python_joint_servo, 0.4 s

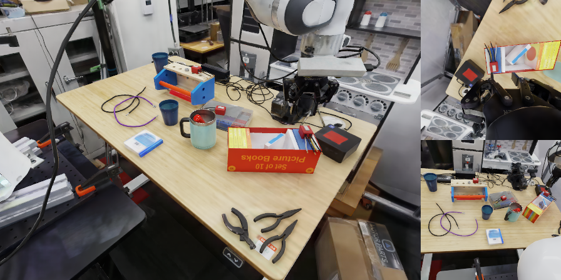R joints -37 58 9 -66 -10 124 -63, 657 -402 175, 1 -1 -100, -56 83 -2, 54. Camera 55 -589 533, 58 52 -63, 66 -75 -1
arm.servo_j([-0.649, 1.008, 0.157, -1.146, -0.168, 2.171, -1.096])
arm.gripper.move(0.054)

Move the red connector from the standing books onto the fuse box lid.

arm.servo_j([-0.663, 1.110, 0.169, -0.976, -0.177, 2.103, -1.209])
